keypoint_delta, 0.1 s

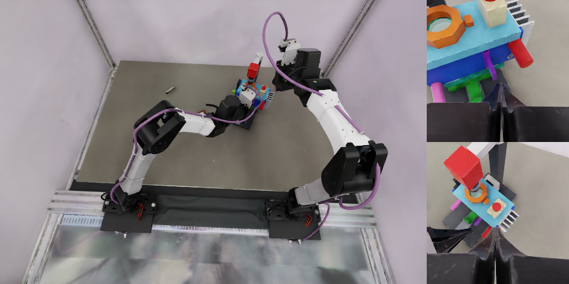R 241 611 609, -24 51 83, 96 0 28, 0. L 171 771 596, 70 26 67, 69 0 -72, 0. Camera 869, 1 87 49, 100 -2 0

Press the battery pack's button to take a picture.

R500500500500500500500500500 L501497508501500499501500499
